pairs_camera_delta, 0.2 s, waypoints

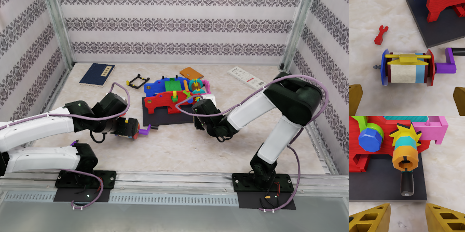R 117 3 1098, -9 -21 97, 99 -8 8, 34. L -199 30 1003, 16 4 99, 98 14 -17, 92. Camera 820, 0 -73 -69

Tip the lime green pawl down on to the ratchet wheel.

R: position x=+3 y=-22 z=-22 rotation rx=-4.4 ry=-2.1 rz=+0.6 grip=+1 | L: position x=+0 y=+0 z=+0 rotation rx=-0.1 ry=+0.1 rz=+0.0 grip=+1
